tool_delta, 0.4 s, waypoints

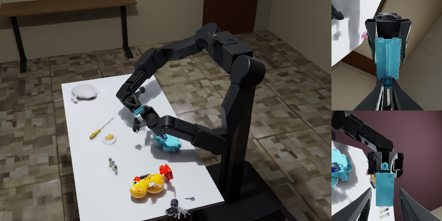R -137 1053 1566, 55 -14 -83, -47 -87 -17, 41. L -100 1040 1540, -34 0 94, -47 -86 -17, 12. Camera 1202, 0 56 83, 100 0 0

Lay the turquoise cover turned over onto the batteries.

R499498514500500501501 L500500500500500500488
